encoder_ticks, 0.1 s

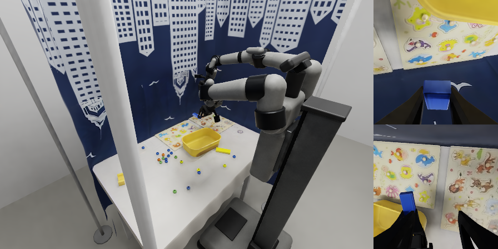R joints -90 19 -93 -39 125 58 0, 558 -185 254, 27 21 -94, 5 -98 -20, 50. L joints -73 -3 -89 -74 -52 -2 -77, 497 -98 137, 55 29 -78, -13 96 27, 29. Camera -187 735 772, 59 -60 -55, -72 -70 0
1020,2270,993,1608,3472,2710,2045,50,1222,2018,1040,1212,1452,2022,1169,29

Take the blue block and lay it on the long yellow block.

1077,2271,1062,1608,3425,2725,2045,50,1220,1987,1008,1206,1403,2057,1173,19
